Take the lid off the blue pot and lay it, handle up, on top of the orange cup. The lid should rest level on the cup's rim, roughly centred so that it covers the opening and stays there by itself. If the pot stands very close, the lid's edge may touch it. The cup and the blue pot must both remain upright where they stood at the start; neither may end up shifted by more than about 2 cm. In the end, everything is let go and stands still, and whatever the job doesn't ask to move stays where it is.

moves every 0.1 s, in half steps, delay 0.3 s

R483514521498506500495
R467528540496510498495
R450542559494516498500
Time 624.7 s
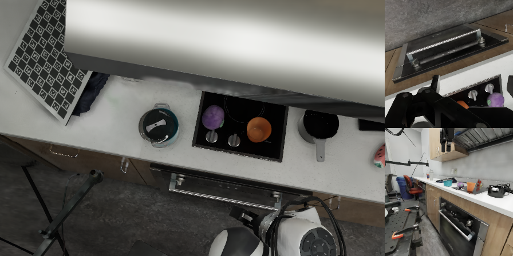C573 R531751263484597518414477545088e479676149

R456536553496514500500
R452536557496516500495
R452536559496518500495
R445538566496520500500
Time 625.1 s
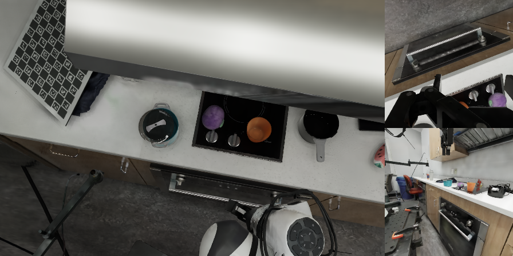C573 R528754266486598517415479548083e479676151

R454530553496514500500
R454530557496516500495
R452530563496518502495
R445530572496520502500
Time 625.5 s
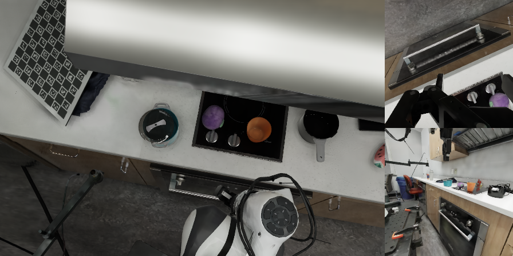C573 R521760275489598515419482556078e480674157

R454522561496514502500
R453520565496516502495
R451520571496518502495
R445524578496520500500
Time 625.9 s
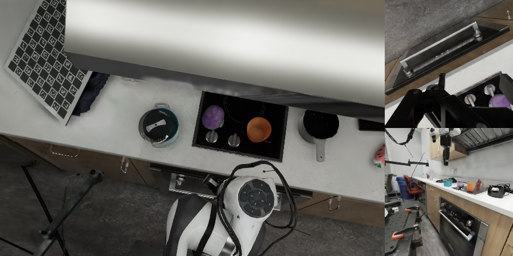C573 R514766282491599513423484562073e481672163

R453518565496514500500
R453518567496514500500
R453518571494516498500
R449520579494520498500
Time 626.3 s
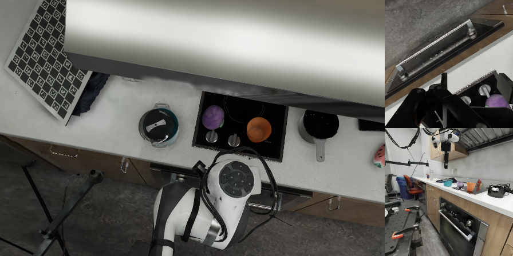C573 R507770291492599512428486568068e483671171

R459516565494514498500
R457516567494514498491
R455516573494516498491
R446516581494520498493
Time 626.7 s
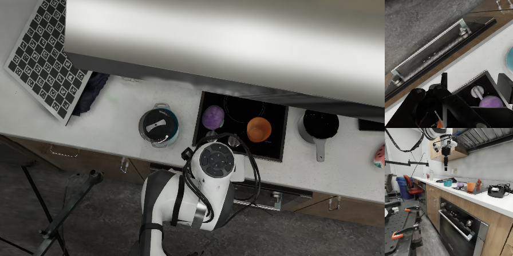C573 R499773299493599510433488573068e485671180

R455512567494516498500
R453512571494516498495
R453512575494516498495
R444512580492518497500
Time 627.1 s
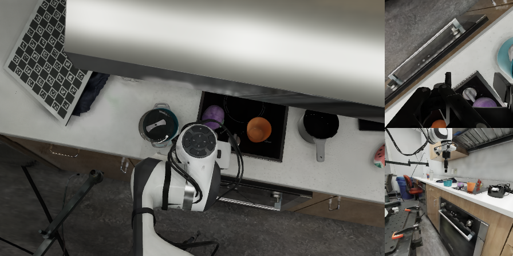C573 R492775307495600508439491578059e487672189

R456510563492514499500
R453508565492516499495
R453506569490518497495
R449504573490518497500
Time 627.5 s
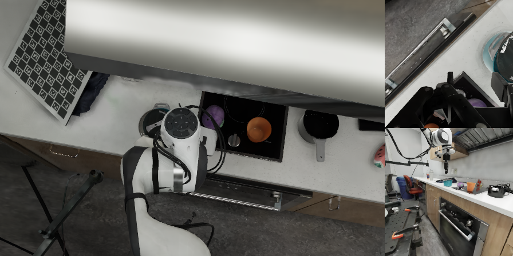C573 R485778317496600507444492583054e490674198

R454502561492514497500
R458502557492514497495
R467500550492512497495
R471498546492512497500
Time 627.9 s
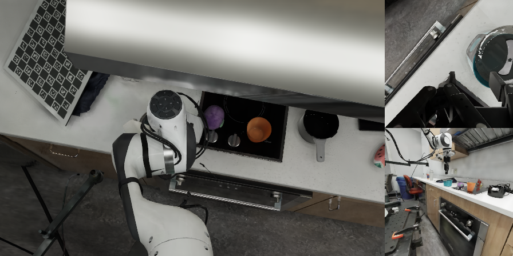C573 R478779325497600504451495587049e492677208

R475496540494510498500
R480496535494510498500
R484496527494508498500
R486496523494506498500
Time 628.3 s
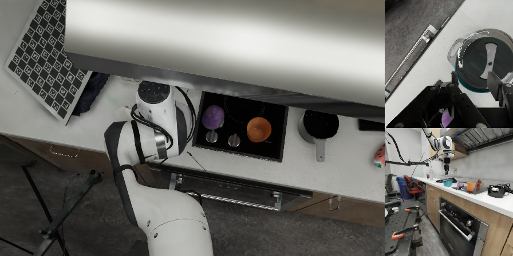C573 R473780332498600502455497589044e492681216

R489496521494506498500
R489496521496506496500
R489496521496506496500
R493496516496506496500
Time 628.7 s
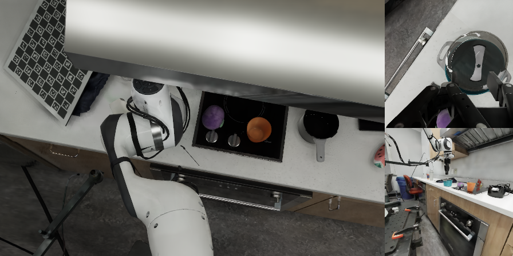C573 R470780336497600501457498590044e492683220

R497496510496504498500
R502496506496504498500
R504494504496504496500
R504494502
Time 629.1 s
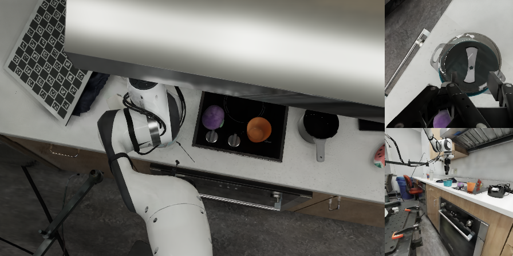C573 R468780338498600501459498591044e492685223

R504494502
R502496502
hold
hold
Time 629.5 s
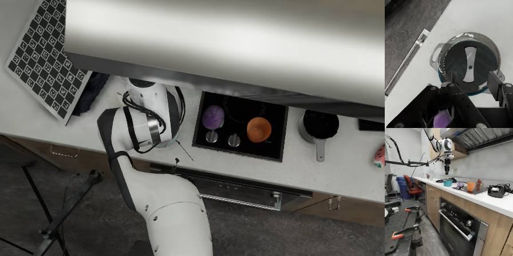C573 R468780338498600500460499592044e492685223

hold
hold
hold
hold
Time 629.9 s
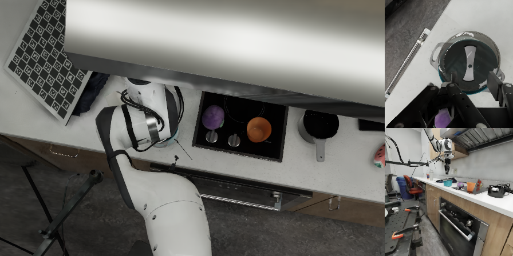C573 R468780339499600499461501592044e492686224

R498520500
R498536502
R498548502500502500500
R498540504
R498536506
R498530504
R498528504
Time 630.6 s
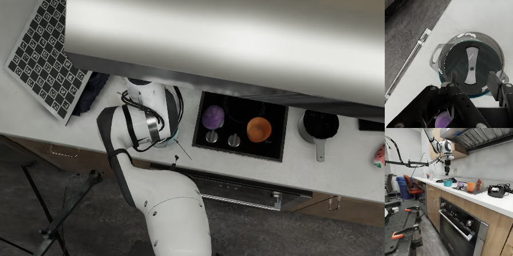C573 R468783338500600498461502592044e492687225

R498526502
R498526502
R498526500506502502500
R498526500
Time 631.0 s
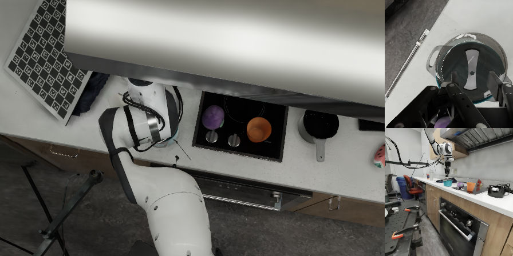C573 R468788339500600497461503592044e492688228

R498522498
R500514496
R500510496
R500506496
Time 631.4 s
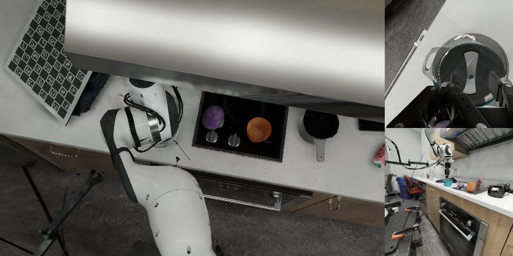C573 R468791340499600498462502592044e492689229

R498504496
R498504496
R500504494
R501500492
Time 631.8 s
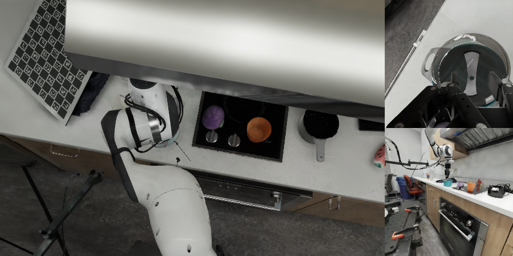C573 R468792340499600498462502593044e492689229

R503496492
R503494492
R502494496
R500496498
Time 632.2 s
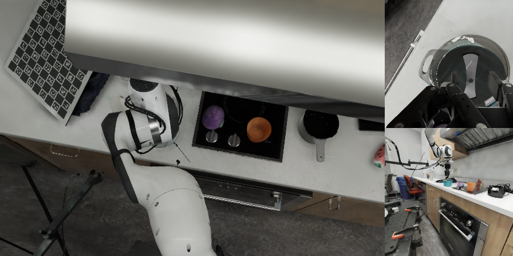C573 R467793340499600499462500593044e492689229

hold
hold
hold
hold
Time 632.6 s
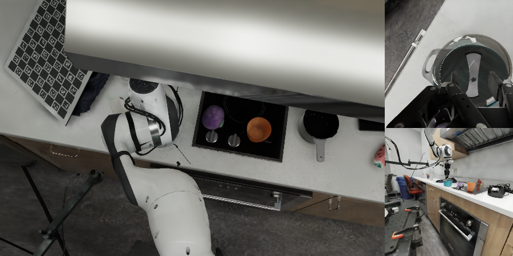C573 R468793339499600500462500593044e492688228

R498500502498500500460
R498500502498500500460
R498500502498500500460
R500500502498500500470
R500500502498500500480
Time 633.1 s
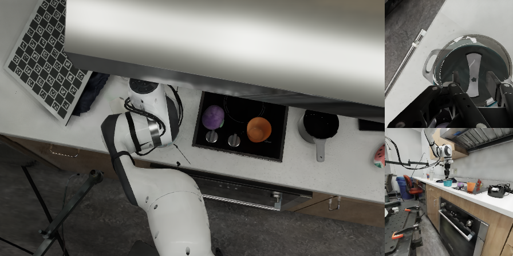C573 R468792339499600500462500593040e492688228

R498500502498500500489
R500500502498500500489
R500500502498500500489
hold
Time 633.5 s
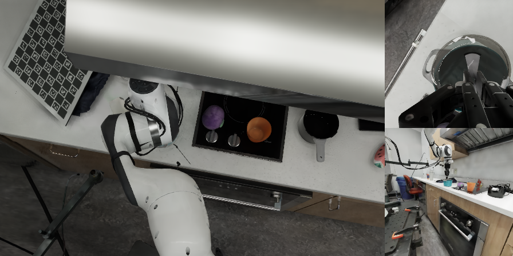C573 R468792339499600500462500593012e492688228

R498500504
R498502504
R498502504
R498472502
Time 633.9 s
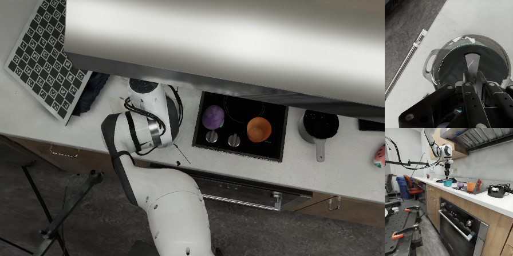C573 R468792339499600499462501593012e492688228

R498442502
R506430500
R514428497
R543448491500498502490
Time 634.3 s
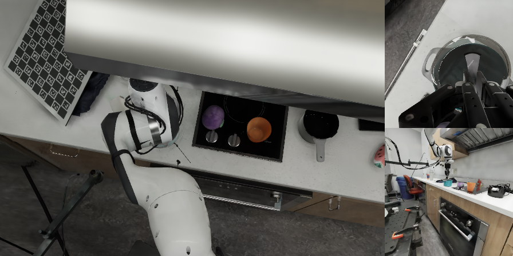C573 R468791340499600499462501593012e492689228

R571466489
R569482489
R579492487
R583494486
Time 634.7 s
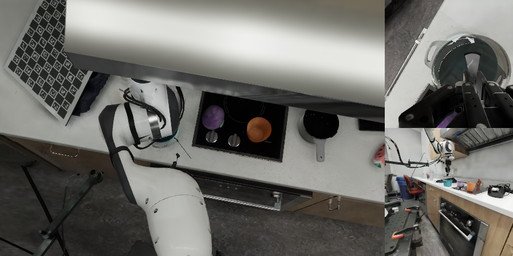C573 R470783341499600499464501593012e492687227

R583494484500496502490
R592494480
R596492478500496504490
R590492478500494502490
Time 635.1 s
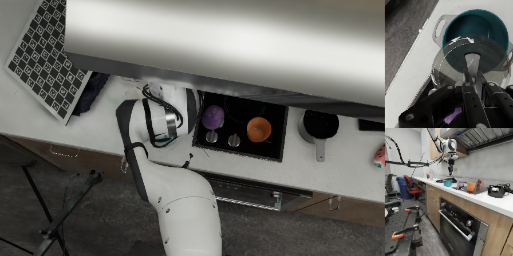C573 R482782341499600498464501593012e495687226

R592492478500494502490
R592492478500494502490
R586492480
R589492482
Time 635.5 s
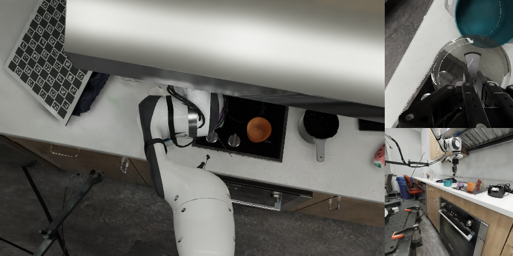C573 R496782341498600498465502594012e499687225

R591490482
R587490486500496502490
R589490488
R591492490500494504490
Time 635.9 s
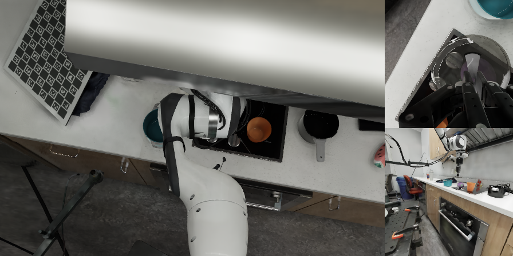C573 R509782339497600497464502593012e502687224

R587496494500494504490
R588506496500494504490
R590512498500494504490
R586516500500494504490
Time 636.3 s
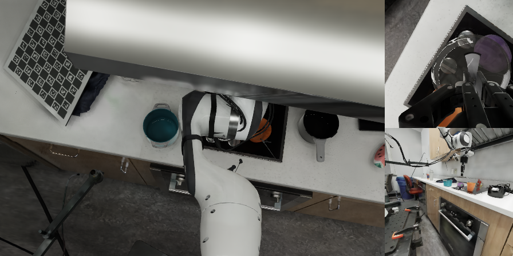C573 R521781338497600497465502594012e505687224

R560512500
R550514501
R542514501
R540516501
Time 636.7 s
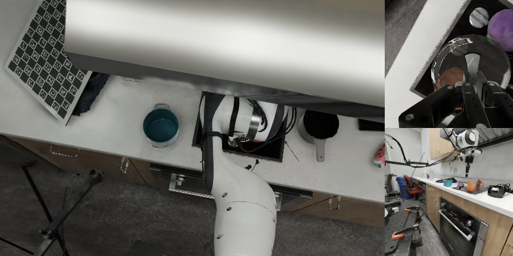C573 R536783337497600496464503593012e509689225

R540514501
R536512500
R532510502
R528508502
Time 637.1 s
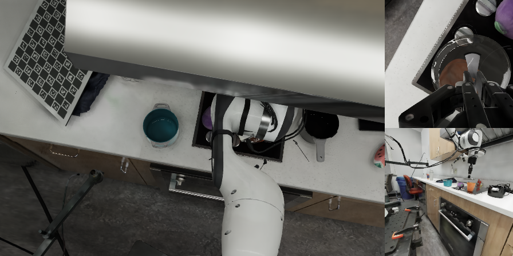C573 R541785337496600495464503593012e511691226

R526508502
R526508500
R526508500
R520504501
